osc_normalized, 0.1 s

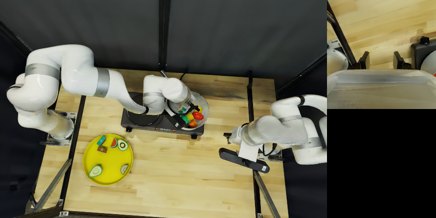R -45 -303 201, 0 0 -100, 26 96 0, 46. L 135 -110 176, 19 -34 -92, -71 -70 11, 45. Camera -204 3 1084, 31 1 -95, 7 -100 1

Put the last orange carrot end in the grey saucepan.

[0.000, 0.000, 0.000, 0.000, 0.000, 0.000, -0.03, -0.001, 0.003, -0.004, 0.000, 0.000, 0.000, 0.23]
